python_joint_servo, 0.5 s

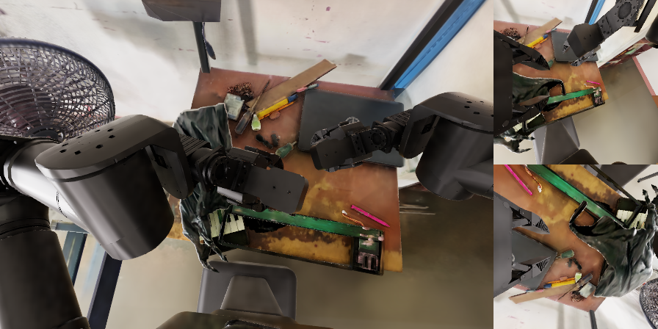R joints 42 -134 -41 -120 -42 21 43, 446 -141 150, 16 26 -95, 88 41 26, 55. L joints -89 39 -56 -141 53 83 -44, 324 -11 247, 12 -50 -86, -94 23 -26, 62. Camera 212 34 717, 31 3 -95, 10 -100 0
right.servo_j([0.730, -2.339, -0.709, -2.092, -0.726, 0.363, 0.752])
right.gripper.move(0.055)
left.servo_j([-1.553, 0.682, -0.986, -2.464, 0.916, 1.444, -0.772])
left.gripper.move(0.062)

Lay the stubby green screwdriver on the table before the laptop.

right.servo_j([1.006, -2.850, -0.825, -1.628, -0.656, 0.233, 0.987])
right.gripper.move(0.054)
left.servo_j([-1.342, 1.050, -1.096, -2.498, 0.954, 1.091, -0.784])
